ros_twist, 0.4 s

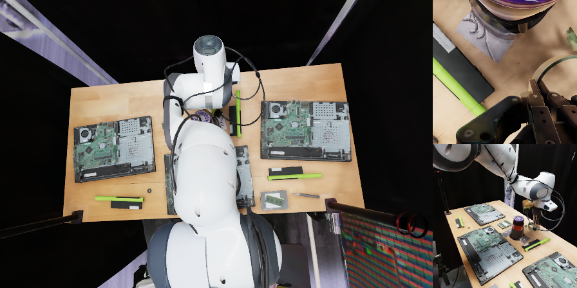R 733 163 53, -2 1 -100, 51 86 0, 4. Camera 424 58 861, 16 10 -98, 13 -99 -8

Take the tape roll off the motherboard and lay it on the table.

twist: {linear: {x: -0.001, y: 0.000, z: -0.022}, angular: {x: 0.00, y: 0.00, z: 0.00}}
gripper: {position: 0.000}
